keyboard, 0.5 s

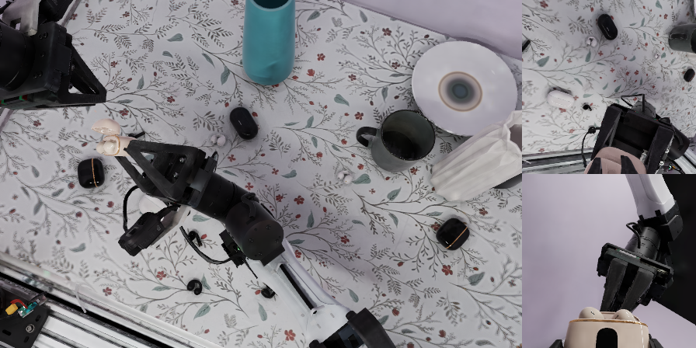R -157 491 168, -71 -65 27, 60 -76 -25, 54. L -190 444 219, 47 88 6, 88 -47 -7, 12. Camera 757, 0 96 27, 100 0 0

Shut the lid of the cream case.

R> a1 s1 x4 L> d10 f9 w1
